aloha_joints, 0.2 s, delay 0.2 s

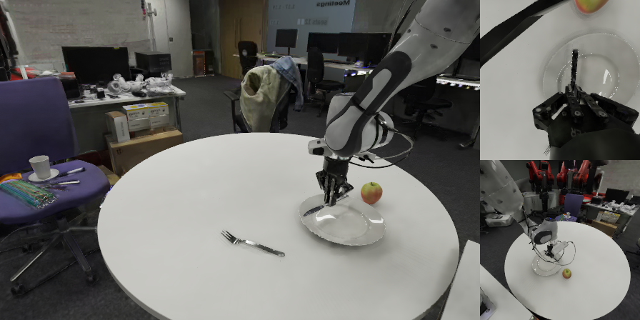R joints -26 26 6 -128 -4 155 -94, 507 -175 52, 0 2 -100, -97 22 1, 10. Camera 179 568 566, 63 -64 -43, -72 -70 0
[-0.455, 0.461, 0.109, -2.241, -0.074, 2.704, -1.636, 0.12]

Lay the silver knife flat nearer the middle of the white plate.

[-0.461, 0.465, 0.117, -2.262, -0.137, 2.731, -1.752, 0.01]
